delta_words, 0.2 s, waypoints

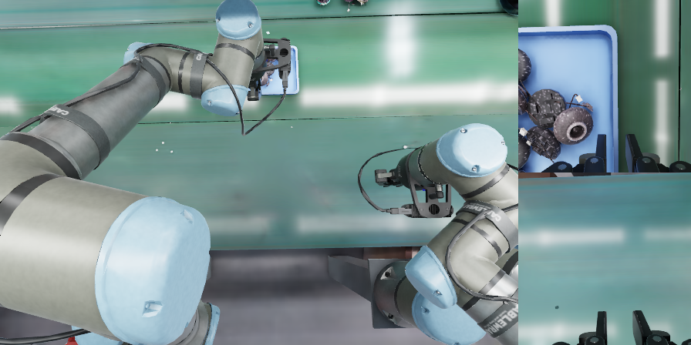R 296 757 122, 0 100 -1, -100 0 -2, 25. L -20 805 384, 10 99 5, 1 5 -100, 19. Camera 862, -2 98 19, 100 2 0

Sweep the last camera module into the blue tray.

R right 0 tipaway 0 close 1 L left 13 up 39 near 4 tipaway 0 close 1
